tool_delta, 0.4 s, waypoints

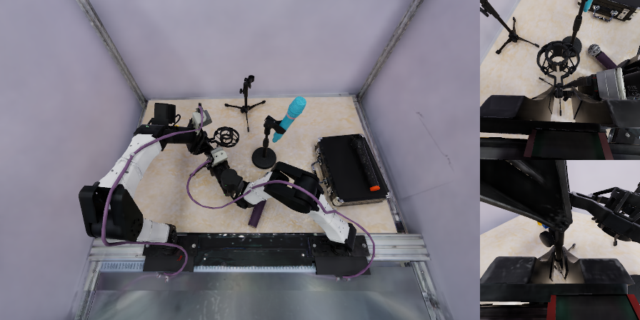R -148 759 448, -47 -5 88, 88 -1 47, 14. L -143 669 446, 77 56 31, 40 -4 -92, 38. Camera 862, -3 87 49, 100 4 0

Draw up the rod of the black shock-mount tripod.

R472506493499491494486 L538496486502509508477
